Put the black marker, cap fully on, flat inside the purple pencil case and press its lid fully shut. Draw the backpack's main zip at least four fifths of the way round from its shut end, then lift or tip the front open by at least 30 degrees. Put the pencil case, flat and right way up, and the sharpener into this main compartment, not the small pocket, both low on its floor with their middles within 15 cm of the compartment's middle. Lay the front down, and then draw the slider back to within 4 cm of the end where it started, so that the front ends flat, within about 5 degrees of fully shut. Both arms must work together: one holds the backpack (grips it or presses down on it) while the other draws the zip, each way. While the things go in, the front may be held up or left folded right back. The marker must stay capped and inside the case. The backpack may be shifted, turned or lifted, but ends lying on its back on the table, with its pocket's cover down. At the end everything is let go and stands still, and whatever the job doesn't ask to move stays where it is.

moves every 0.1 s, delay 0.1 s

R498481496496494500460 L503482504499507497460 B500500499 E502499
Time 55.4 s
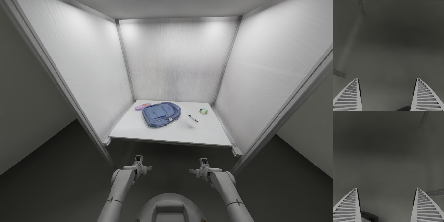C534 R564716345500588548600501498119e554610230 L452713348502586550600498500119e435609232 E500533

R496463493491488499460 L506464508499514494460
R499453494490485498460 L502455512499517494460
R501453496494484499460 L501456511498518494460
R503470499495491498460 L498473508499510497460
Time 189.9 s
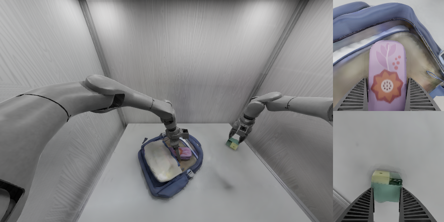C534 R634649373509599509427500568057e623542289 L522659352523597496499496400088e452520322 E500533

L500500500501500500510
L500500500500500500505
hold
hold
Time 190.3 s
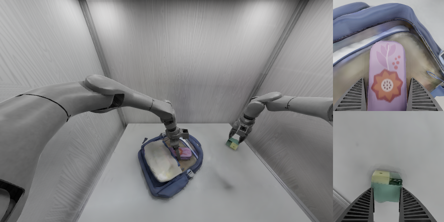C534 R634649373509599509427500568057e623542289 L522659352523597497499497400098e451518322 E500533

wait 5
L500476500
L500452500
L483447497503504497500
L466454491505508493500
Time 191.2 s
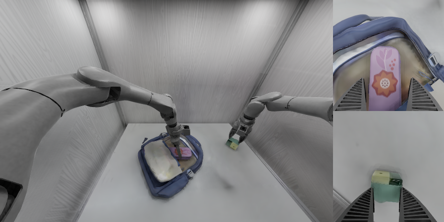C533 R633649373509599509427500568057e622542289 L520645350524597496496497400098e443510320 E500533

L460457490506509491500
L462455489506509490500
L463454487506510490500
L465454488505509490500
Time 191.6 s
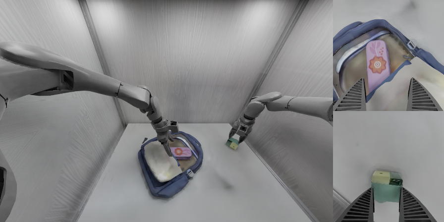C533 R633649373509599509427500568057e622542289 L503630343535594499481506402098e420499311 E500533

L481469495503505493500
L496486502502501496500e484499488
L500497501
hold
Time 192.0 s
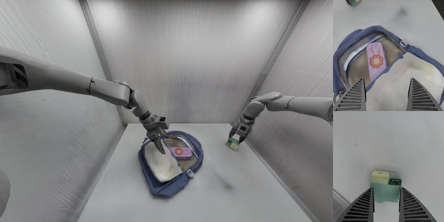C533 R633649373509599509427500568057e622542289 L497623342541591501478510403098e408495303 E500533

hold
hold
L491501509500500502500e500500500
L463504530500497506500e499500499
L428506552500494511500e496500497
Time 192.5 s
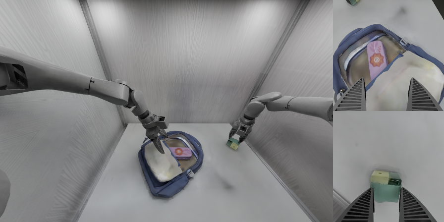C533 R633649373509599509427500568057e622542289 L491623347537593500478509403098e407495302 E500533

L404503558500492515500e495500496
L404499549499491514500e495500496
L432497530499493509500e496500497
L470497513500496504500e498499498
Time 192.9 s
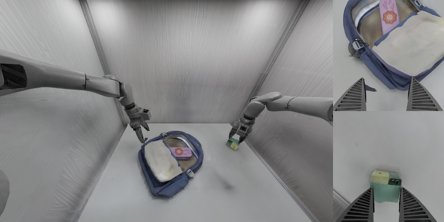C533 R633649373509599509427500568057e622542289 L457624365519598502487504401098e406496302 E500533

L493498504
L498499501
L498499501
L498500501
L498500501
hold
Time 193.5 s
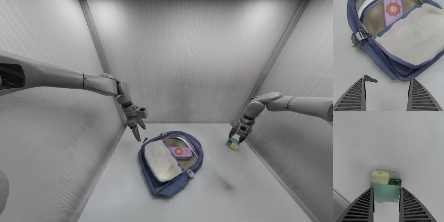C533 R633649373509599509427500568057e622542289 L455624365519598502488504401098e406496301 E500533

hold
hold
R503502501500504500540
R505505501500508500540
R507507501500510500537
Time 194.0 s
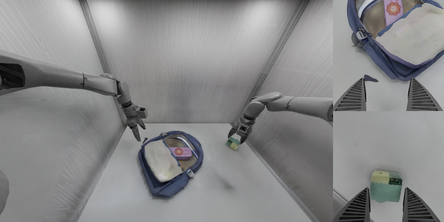C533 R634650373509599508431500572092e622543289 L455624365518598502488504401098e406496301 E500533

R506507501500510500519
R504504501500507500509
R501504501
R500506501
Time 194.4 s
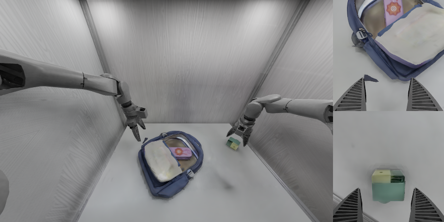C533 R636652373510599507437501578110e621544290 L455624365518598502488504401098e406496301 E500533

R499507502
R499506501
R499506501
R500505501
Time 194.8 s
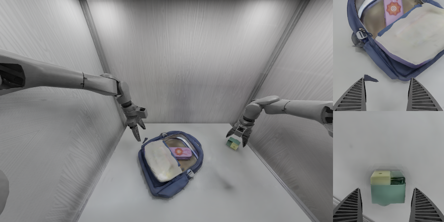C533 R636654373510599507438500578110e621545290 L455624365518598502488504401098e406496301 E500533

R501505501
R501505501
R501505500
R501504500
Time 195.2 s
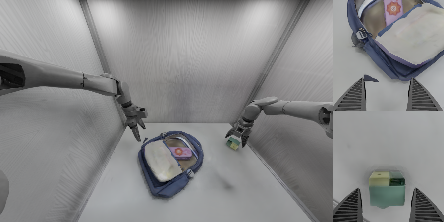C533 R635656373510599508438500578110e620546291 L455624365518598502488504401098e406496301 E500533

R501504500
R501504500
R501504500
R502503500
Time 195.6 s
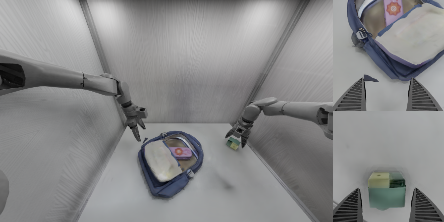C533 R635657373509599508438500578110e620546291 L455624365518598502488504401098e406496301 E500533

R502503500
R501504500
R501504500
R502504499
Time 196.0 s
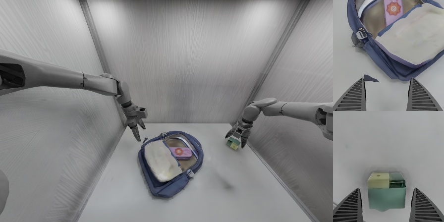C533 R635658373509599508438500578110e620546291 L455624365518598502488504401098e406496301 E500533

R502504499
R501504499
R501503500
R501502500
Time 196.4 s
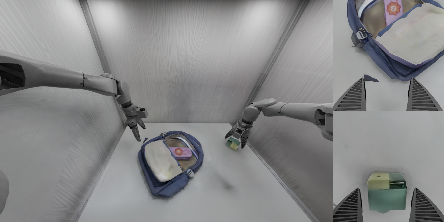C533 R635658373510599508438500578110e620547291 L455624365518598502488504401098e406496301 E500533

R502502500
R502502500
hold
hold
